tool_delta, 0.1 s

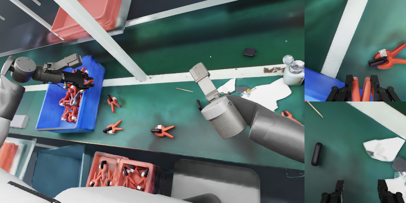R -56 624 254, -9 85 52, 92 -13 37, 45. L -571 544 411, 27 94 22, 21 17 -96, 24. Camera 710, -40 83 39, 90 44 0

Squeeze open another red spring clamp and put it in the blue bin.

R495456500500499518500 L440465483510501476476
